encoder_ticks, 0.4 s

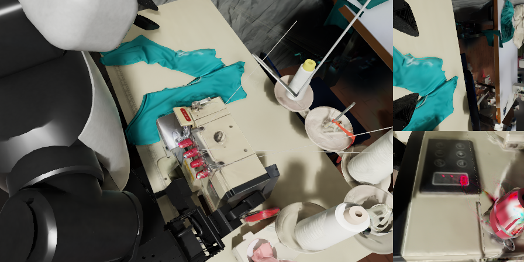R joints 51 -42 10 -147 64 33 21, 321 -237 103, 83 11 -55, 56 -4 83, 73. L joints 12 14 44 -131 -17 56 -80, 380 434 177, 75 -33 -57, -38 -93 4, 92. Camera 89 -356 834, 24 45 -86, 88 -48 0
2629,1565,2162,376,2772,2428,2281,73,2180,2211,2554,554,1857,2681,1138,92

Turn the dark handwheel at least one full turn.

2517,1542,2154,321,2737,2495,2564,62,2180,2211,2554,554,1857,2681,1138,92
